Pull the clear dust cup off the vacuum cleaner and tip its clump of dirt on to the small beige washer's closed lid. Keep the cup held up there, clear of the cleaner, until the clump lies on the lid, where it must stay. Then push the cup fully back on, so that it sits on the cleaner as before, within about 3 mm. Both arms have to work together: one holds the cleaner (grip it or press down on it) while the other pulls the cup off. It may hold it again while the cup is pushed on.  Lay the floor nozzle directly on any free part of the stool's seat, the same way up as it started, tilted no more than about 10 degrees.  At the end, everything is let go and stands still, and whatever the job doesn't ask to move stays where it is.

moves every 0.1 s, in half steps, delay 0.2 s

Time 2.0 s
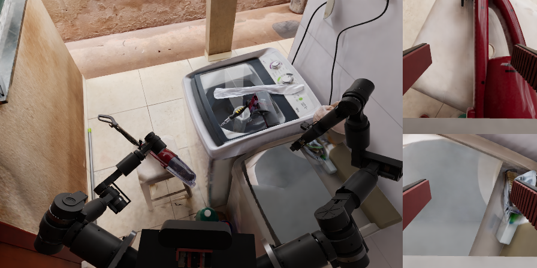C555 R610724388497597525580487559087e656700354 L420833441480593529568492573087e395755347

L496498501
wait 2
L499506504e501500502
L499522515e506496506
L496542527501500502500e514492510
L492556534503500503500e521488514
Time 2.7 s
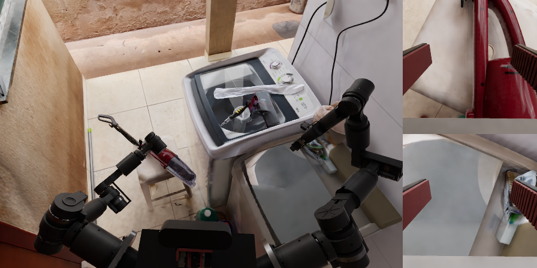C555 R610724388497597525580487559087e656700354 L420833442479593529568492573087e395755348

L487560536504500505500e524486515
L481560532e526484517
L479554526501500504500e524484515
L483542518e519486513
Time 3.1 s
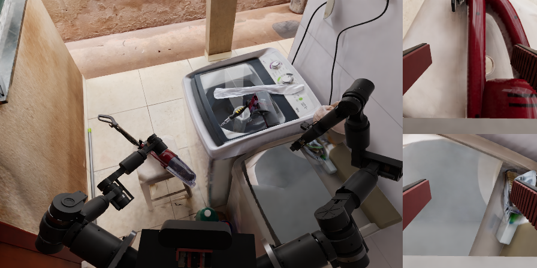C555 R610724388497597525580487559087e656700354 L417846450477592531567492573087e399752351

L489524512e513492508
L496508506e505498503
hold
hold
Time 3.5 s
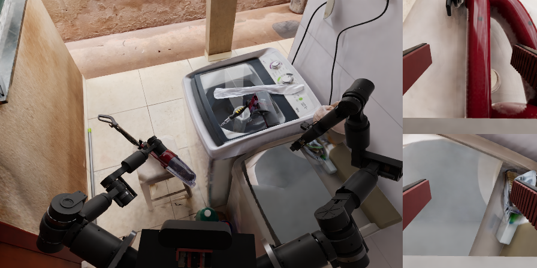C555 R610724388497597525580487559087e656700354 L413853453475591532567493574087e403750353

hold
hold
L502500499501500502460
L503500503501500502460
L503500503500502500465
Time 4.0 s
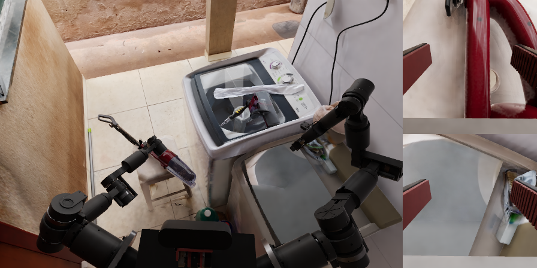C555 R610724388497597525580487559087e656700354 L414853453475591532567493574082e403749353

L505498503500500500485
L503500503
L504500505
L503500503
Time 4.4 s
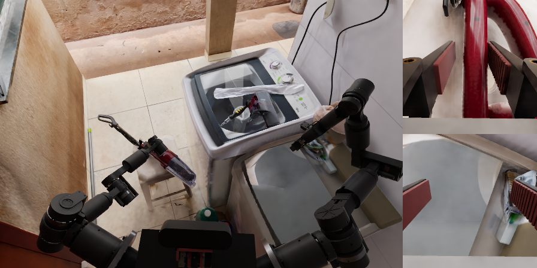C555 R610724388497597525580487559087e656700354 L414853454475591532568493573038e404749354

L503498503
L504498505503502501500
L503500503
L500502500500500500461
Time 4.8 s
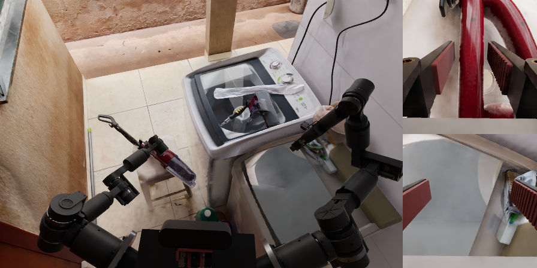C555 R610724388497597525580487559087e656700354 L415853455475591532568493573039e405748355

L500500500500498500461
L501498502500500500472
L501498502500500500471
L501500502500500500471
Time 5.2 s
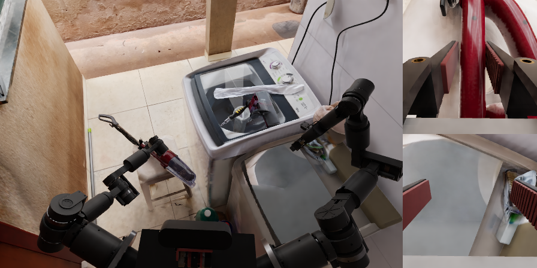C555 R610724388497597525580487559087e656700354 L415853454474591532568493573030e406748354

hold
hold
hold
hold
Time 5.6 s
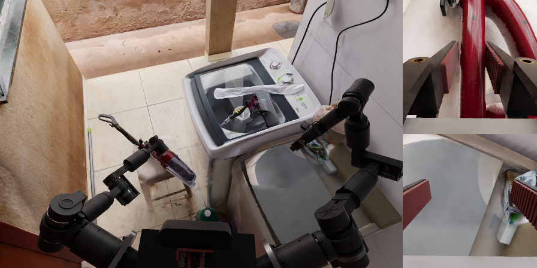C555 R610724388497597525580487559087e656700354 L415853455474591532569494573030e406748355

R496502499e498502501
R486506502497500503500e495504504
R470512506494498508500e489510506
R452520507493498511500e482514508
R437526506491498511500e477518512
R422530507488496514500e469520514
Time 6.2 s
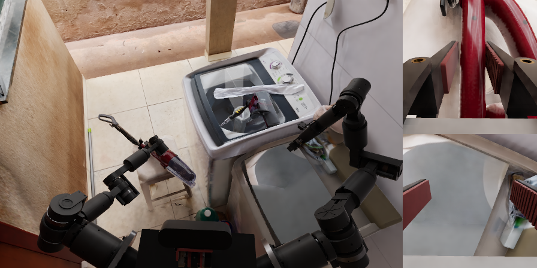C555 R606726389494597522579491560087e655701354 L415853455474591532568494573030e406748355

R407536505486494515500e463522516
R395540501484496516500e458524518
R383542496482496516500e449524519
R371546492480494517500e444522521
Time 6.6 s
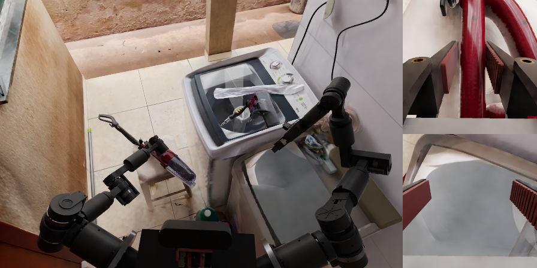C555 R591732390485598515578503562087e649705357 L415853455474591532568494573030e406748355

R364550483479494513500e437520521
R357554475480494511500e431516520
R354558466482492508500e428514519
R353562457482492504500e424510519
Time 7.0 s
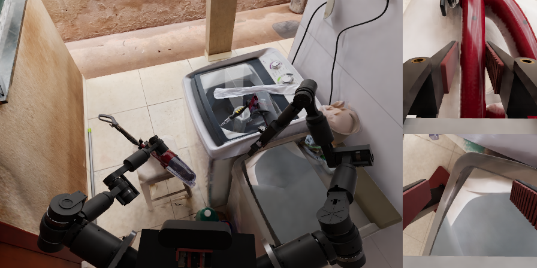C555 R565742389473596500575521563087e638709361 L415853455474591532568494573030e406748355

R357568448484494501500e419506516
R362574440487494498500e418502512
R371582433489492493500e415496511
R383586431492492490500e413488510
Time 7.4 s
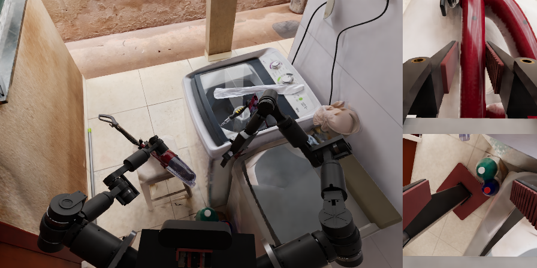C555 R531757379470594485571533562087e620711365 L415853455474591532568494573030e406748355

R398592432498492488500e415486505
R414598436504492486500e417482502
R429600445510492484500e417476498
R446602459513492483500e418472495
